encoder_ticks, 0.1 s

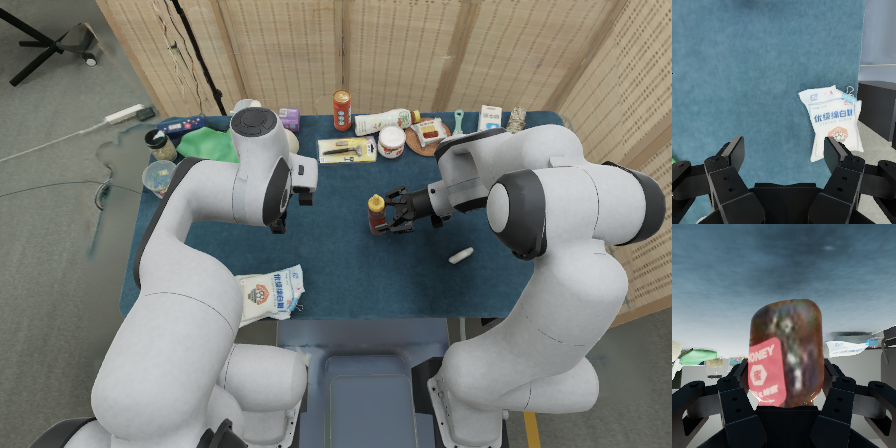R joints -5 23 6 -136 74 115 -18, 434 -47 93, -9 89 -45, -100 -7 4, 58. L joints -3 -36 -6 -153 -3 119 39, 350 191 293, 2 1 -100, -100 1 -2, 70. Camera -45 53 1088, 42 2 -91, 0 -100 -2
1996,2307,2121,505,2891,3359,1843,58,2011,1642,1979,303,2015,3401,2488,70

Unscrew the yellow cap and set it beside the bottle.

1986,2334,2142,481,2987,3347,1755,18,1984,1775,1913,374,1984,3450,2396,70
